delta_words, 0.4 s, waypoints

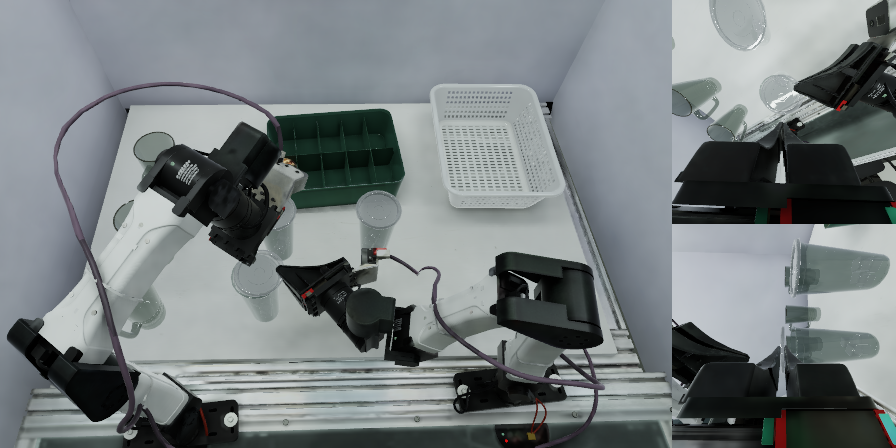R -84 743 376, -62 4 78, 5 100 -1, 6. L -133 663 361, 17 95 26, 83 1 -56, 1. Camera 928, 0 84 54, 100 -1 0

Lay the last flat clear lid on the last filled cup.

R left 13 away 2 tipaway 2 cw 1 tipright 5 close 4 L tipaway 0 open 1
